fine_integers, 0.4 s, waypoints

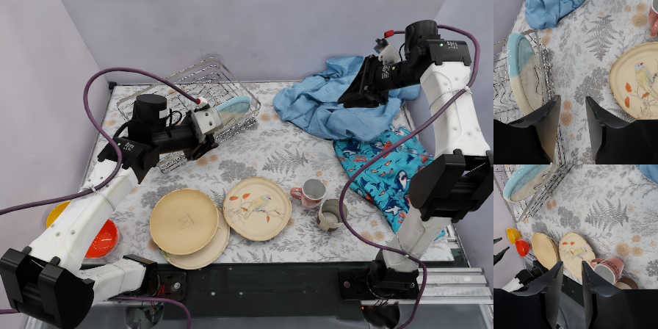R 402 -218 282, 42 61 -68, -1 -74 -67, 21. L 311 119 249, 48 -75 -45, -87 -38 -30, 30. Camera -128 22 849, 52 2 -86, 0 -100 -2
40172,-21771,28210,-23598,2066,-5110,2091,31101,11914,24875,18887,-15053,14164,2993

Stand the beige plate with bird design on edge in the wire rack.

40161,-21773,28221,-23599,2068,-5112,2150,18008,5927,15893,18129,-19086,15648,3012
